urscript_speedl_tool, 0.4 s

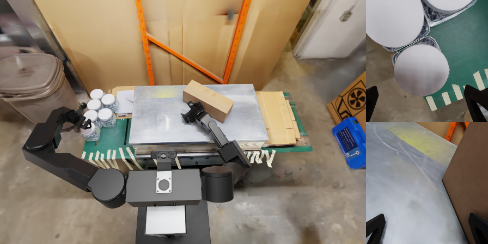R 49 1055 731, -52 48 71, 73 -18 66, 98. L -606 1086 637, 8 98 17, 92 -1 -40, 100. Camera 1254, 1 86 52, 100 -2 0

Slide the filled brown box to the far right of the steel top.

speedl(in_tool([-0.003, 0.030, 0.005, 0.00, 0.00, 0.00]), a=5) # right
rq_move(0) # right
speedl(in_tool([0.000, 0.000, 0.000, 0.00, 0.00, 0.00]), a=5) # left
rq_move(0) # left
